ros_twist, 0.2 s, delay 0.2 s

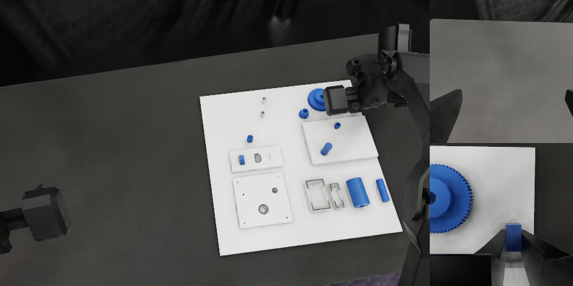R 508 -417 31, 30 -3 -95, -8 -100 1, 9. L 354 253 273, 74 2 -67, 1 -100 -2, 86. Camera 152 -6 757, 41 -8 -91, -22 -98 -1

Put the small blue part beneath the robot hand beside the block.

right_twist: {linear: {x: -0.005, y: 0.012, z: 0.046}, angular: {x: 0.00, y: 0.00, z: 0.00}}
right_gripper: {position: 0.000}
left_twist: {linear: {x: 0.000, y: 0.000, z: 0.000}, angular: {x: 0.00, y: 0.00, z: 0.00}}
left_gripper: {position: 0.086}
